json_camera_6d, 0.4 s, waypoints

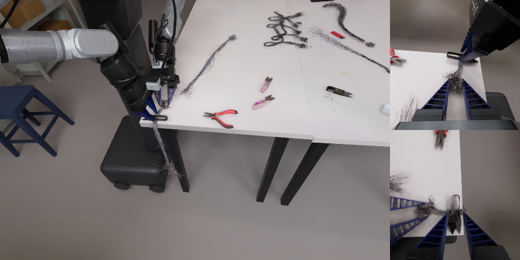R -148 -54 756, 49 62 61, -18 76 -62, 37. L -122 -106 814, 0 99 -14, -99 1 11, 33. Camera 552, -10 -64 -76
{"right": {"position": [-0.148, -0.054, 0.756], "rotation": [0.854, -0.191, -0.483, -0.182, 0.760, -0.623], "gripper": 0.037}, "left": {"position": [-0.122, -0.106, 0.814], "rotation": [-0.115, -0.136, -0.984, -0.993, 0.013, 0.115], "gripper": 0.033}}

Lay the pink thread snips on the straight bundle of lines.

{"right": {"position": [-0.100, -0.079, 0.733], "rotation": [0.861, -0.270, -0.431, -0.078, 0.767, -0.636], "gripper": 0.038}, "left": {"position": [-0.122, -0.106, 0.814], "rotation": [-0.115, -0.136, -0.984, -0.993, 0.013, 0.114], "gripper": 0.028}}
